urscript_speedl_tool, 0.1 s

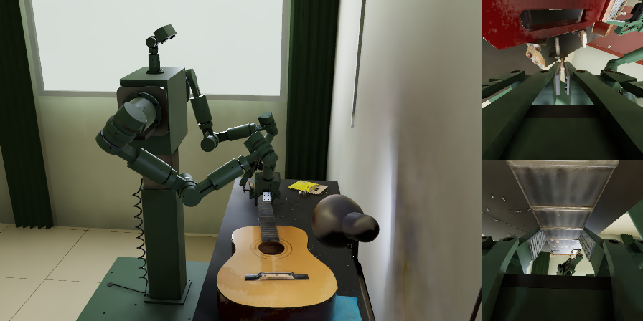R 91 806 1723, -3 77 64, -100 0 -4, 52. L 9 810 1939, -42 45 -79, 13 -83 -54, 6. Camera 891, 0 34 94, 100 0 0

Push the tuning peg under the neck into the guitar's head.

speedl(in_tool([0.000, 0.000, 0.000, 0.00, 0.00, 0.00]), a=5) # right
rq_move(119) # right
speedl(in_tool([0.000, 0.000, 0.000, 0.00, 0.00, 0.00]), a=5) # left
rq_move(255) # left
